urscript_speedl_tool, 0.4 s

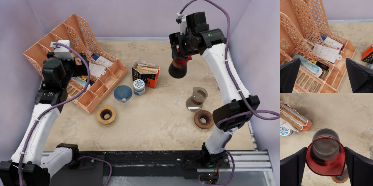R 185 680 579, -18 77 61, 96 0 28, 72. L -269 671 524, 7 24 97, 100 -4 -6, 91. Camera 966, 0 88 48, 100 0 0

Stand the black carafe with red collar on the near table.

speedl(in_tool([-0.119, -0.211, -0.023, 0.16, 0.06, -0.22]), a=5) # right
rq_move(169) # right
speedl(in_tool([0.000, 0.000, 0.000, 0.00, 0.00, 0.00]), a=5) # left
rq_move(0) # left
